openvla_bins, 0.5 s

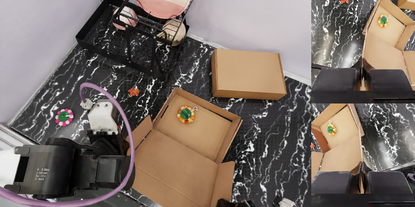R 167 243 485, 36 -25 90, 59 81 -1, 2. L -82 109 536, 28 -30 91, 95 -3 -30, 2. Camera 750, -1 -35 -94

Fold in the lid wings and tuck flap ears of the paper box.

117 120 132 103 147 60 0 140 131 125 151 110 195 0
